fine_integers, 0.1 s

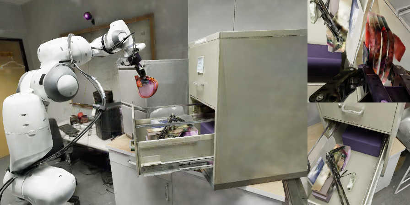R 632 15 564, 40 -17 -90, 59 80 11, 25. Camera -170 -598 659, 80 55 -23, 56 -83 -5
63217,1522,56424,8810,25455,-408,2454

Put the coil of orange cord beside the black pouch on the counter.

64094,8232,56930,8588,25361,-547,0
